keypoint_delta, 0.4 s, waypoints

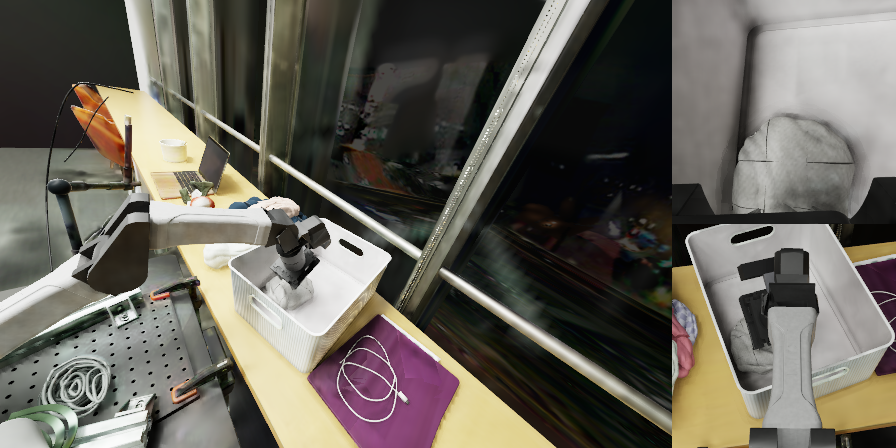R -33 502 501, 14 84 53, 84 18 -51, 42. Camera 566, 11 49 87, 98 -21 0

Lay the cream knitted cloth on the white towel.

R507544520503500502509499495
